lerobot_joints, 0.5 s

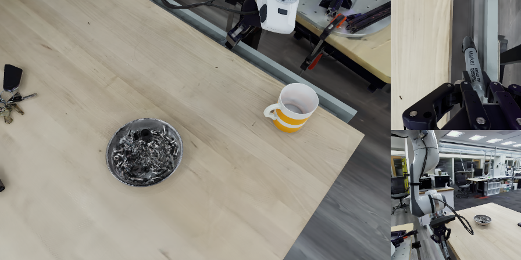R joints 5 19 -3 -155 -93 160 -3, 329 -6 -8, 13 -37 -92, -99 -13 -8, 21. Camera 759 337 548, -30 -35 -89, -75 66 -1
{"j1.pos": 5.4, "j2.pos": 19.2, "j3.pos": -3.2, "j4.pos": -155.5, "j5.pos": -92.9, "j6.pos": 159.7, "j7.pos": -2.6, "grip.pos": 24}

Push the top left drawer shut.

{"j1.pos": 6.0, "j2.pos": 21.3, "j3.pos": -3.6, "j4.pos": -153.9, "j5.pos": -94.1, "j6.pos": 160.6, "j7.pos": -1.1, "grip.pos": 41}
